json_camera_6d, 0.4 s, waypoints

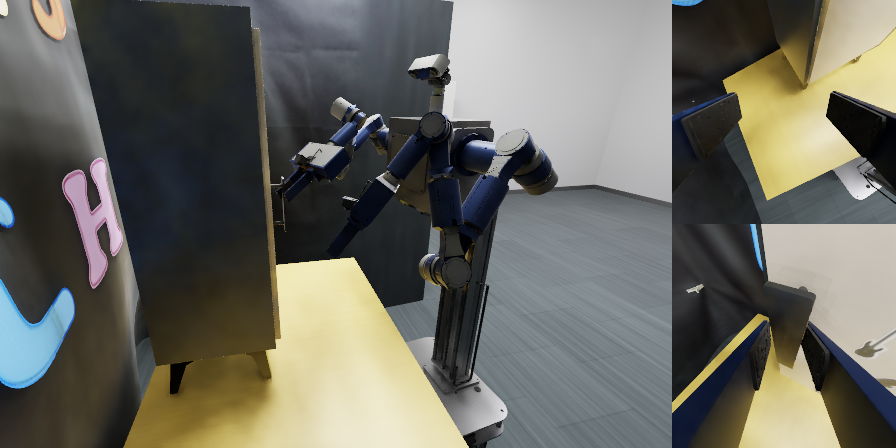R -128 -78 844, -64 70 -31, -64 -26 72, 29. L 8 45 719, -58 76 31, 24 -20 95, 84. Camera 768, 0 -94 -34
{"right": {"position": [-0.128, -0.078, 0.844], "rotation": [-0.421, -0.664, -0.618, -0.641, -0.264, 0.721], "gripper": 0.029}, "left": {"position": [0.008, 0.045, 0.719], "rotation": [-0.781, -0.622, 0.061, 0.237, -0.205, 0.950], "gripper": 0.084}}

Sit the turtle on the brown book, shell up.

{"right": {"position": [-0.143, -0.076, 0.840], "rotation": [-0.439, -0.668, -0.601, -0.603, -0.276, 0.748], "gripper": 0.024}, "left": {"position": [0.009, 0.045, 0.719], "rotation": [-0.783, -0.619, 0.060, 0.235, -0.205, 0.950], "gripper": 0.084}}
